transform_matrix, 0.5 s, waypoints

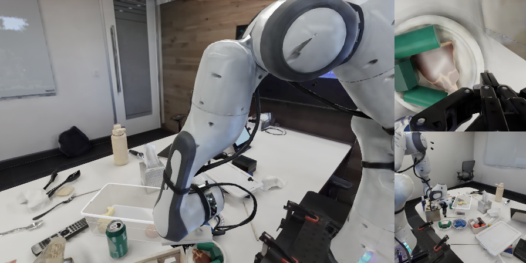R 424 213 55, -1 -1 -100, 67 74 -1, 3. Camera 79 545 657, 63 -70 -35, -74 -68 3
matrix: -0.745 0.667 -0.006 0.424 0.667 0.745 -0.011 0.213 -0.003 -0.012 -1.000 0.055; gripper: 0.003

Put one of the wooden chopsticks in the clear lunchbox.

matrix: -0.757 0.653 -0.003 0.428 0.653 0.757 -0.010 0.212 -0.004 -0.009 -1.000 0.162; gripper: 0.000
